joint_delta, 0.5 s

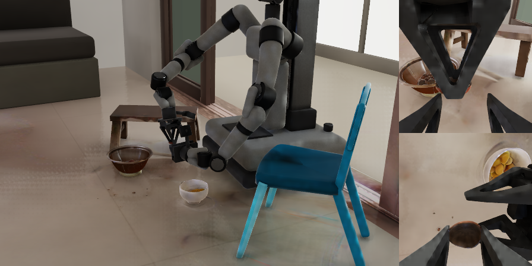R joints -46 25 -59 -83 -54 -52 -54, 415 5 212, -4 25 -97, -14 96 25, 31. L joints -32 30 -77 -53 56 -53 -52, 404 21 191, 12 -99 -6, -99 -12 1, 47. Camera 931 1690 885, -33 -88 -34, -94 35 0

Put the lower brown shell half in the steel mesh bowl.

R509546514507452520521495 L420569441444488548529501
